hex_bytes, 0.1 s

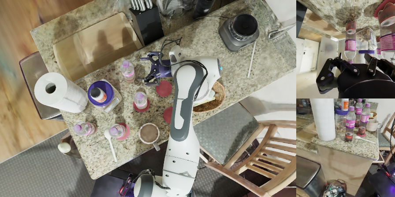R -40 892 282, -87 48 13, -14 3 -99, 87. Camera 1079, 0 99 16, 100 0 0

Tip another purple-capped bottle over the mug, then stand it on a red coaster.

8088048087F67FC7F9017
